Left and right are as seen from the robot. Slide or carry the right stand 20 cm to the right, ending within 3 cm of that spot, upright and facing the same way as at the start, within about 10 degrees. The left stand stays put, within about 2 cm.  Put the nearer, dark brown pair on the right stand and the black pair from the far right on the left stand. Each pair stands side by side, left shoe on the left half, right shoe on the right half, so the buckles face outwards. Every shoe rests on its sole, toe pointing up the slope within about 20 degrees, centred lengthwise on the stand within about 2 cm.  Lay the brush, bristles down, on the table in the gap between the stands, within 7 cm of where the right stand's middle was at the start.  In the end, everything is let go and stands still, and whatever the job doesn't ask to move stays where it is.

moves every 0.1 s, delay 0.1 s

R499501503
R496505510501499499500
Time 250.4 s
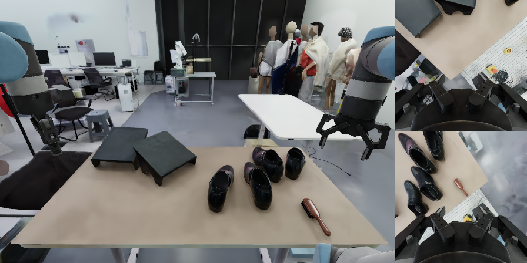C526 R601573362497600496577500436085 L399571362501600499575499434085

R491510522503497497500
R483516533504495496500
R474522542506493495500
R463528547507493495500
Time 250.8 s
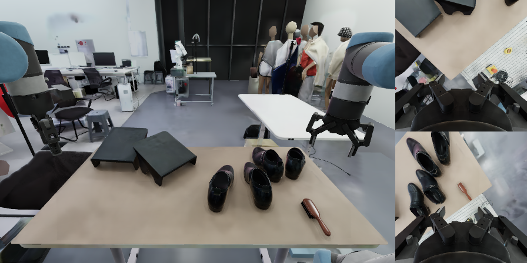C526 R597576371501600501580500439085 L399571362501600499575499434085

R452533549509492495500
R439537547509492496500
R428540542510491497500
R419541535511491498500
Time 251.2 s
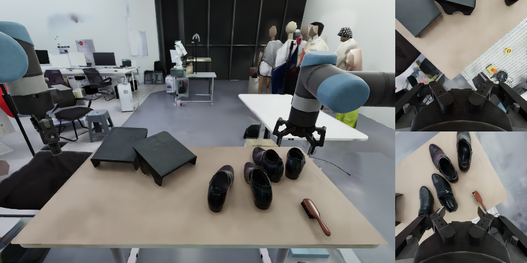C526 R579587389506599514585502448085 L399571362501600499575499434085

R413542525512491499500
R410542514511491500500
R412541504510492502500
R418539495509492503500
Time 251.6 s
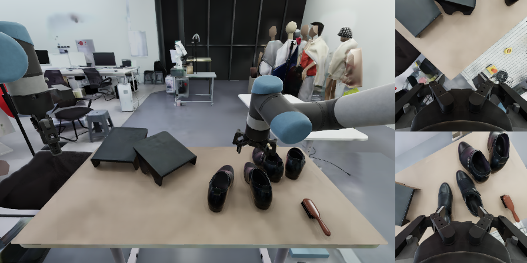C526 R547601398504595529591509459085 L399571362501600499575499434085

R427535489508493503500
R439529485506494503500
R455523485505496502500
R473516488503498501500
